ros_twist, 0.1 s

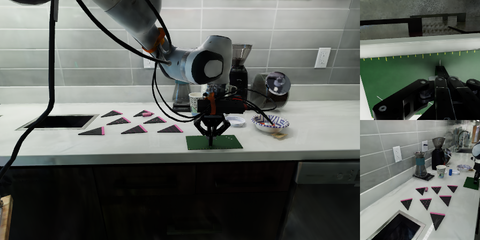R 705 14 16, 0 1 -100, -80 60 1, 1. Camera 261 -426 351, 53 76 -38, 82 -58 0

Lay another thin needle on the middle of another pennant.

twist: {linear: {x: -0.014, y: 0.033, z: 0.140}, angular: {x: 0.00, y: 0.01, z: -0.41}}
gripper: {position: 0.000}
